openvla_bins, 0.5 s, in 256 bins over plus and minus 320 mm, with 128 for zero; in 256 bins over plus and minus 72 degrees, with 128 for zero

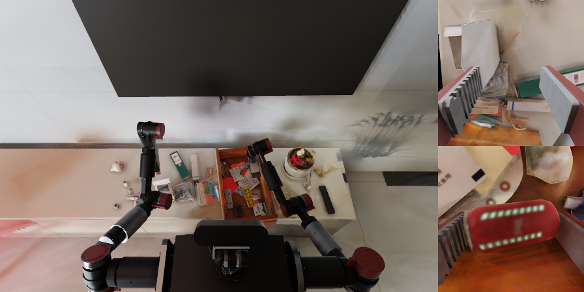R 199 120 1347, 20 34 92, -12 -92 36, 63. L -299 107 1205, 3 61 79, -22 -77 60, 47. Camera 1236, -1 -57 -82

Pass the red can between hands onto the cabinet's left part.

126 125 119 128 128 128 189 128 128 128 128 128 128 174
